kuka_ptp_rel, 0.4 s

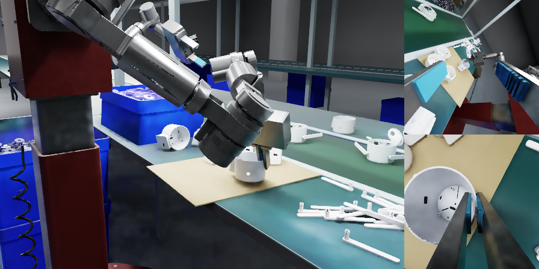R joints 142 -70 26 91 42 -78 -143, 459 -213 64, 37 22 -90, 41 -91 -5, 6. L joints -136 -89 81 -81 -69 106 3, 493 175 329, 9 -94 -34, -57 -33 76, 73. Camera -183 -924 389, 51 82 -25, 85 -53 0

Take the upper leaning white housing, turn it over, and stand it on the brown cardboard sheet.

R: PTP_REL {A1 -0.63, A2 0.10, A3 -0.22, A4 0.00, A5 -0.74, A6 0.74, A7 0.16}
R: GRIP(31.6)
L: GRIP(74.0)
